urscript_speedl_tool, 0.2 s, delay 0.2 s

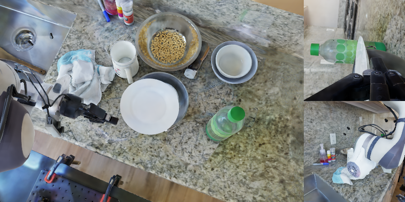R -120 840 182, 94 11 -32, -14 99 -6, 0. Camera 1145, 0 96 28, 100 0 0

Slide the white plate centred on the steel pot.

speedl(in_tool([-0.013, -0.004, 0.015, -0.01, -0.02, 0.01]), a=5)
rq_move(255)
